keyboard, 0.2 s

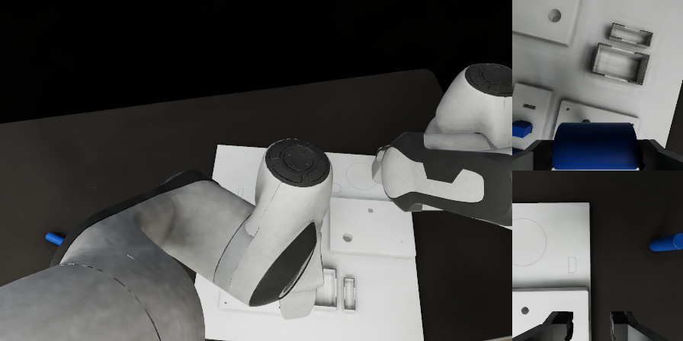R 293 683 391, 2 100 2, 100 -2 -10, 27. L 36 674 255, -2 100 -1, 15 -1 -99, 57. Camera 765, 0 85 53, 100 0 0

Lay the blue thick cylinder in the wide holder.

R> d33 w16 x1 L> d32 f3 s11 e5 x41
